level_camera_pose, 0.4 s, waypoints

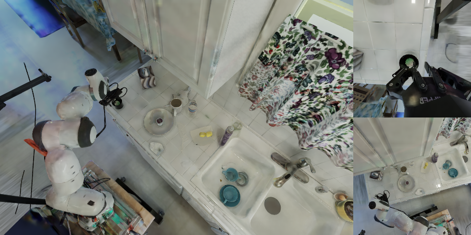R -468 1143 698, 3 100 3, -66 4 -75, 34. Camera 1438, 0 89 45, 100 0 0
R383786425503600503434504425034

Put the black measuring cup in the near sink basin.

R382794426503600503434504425035
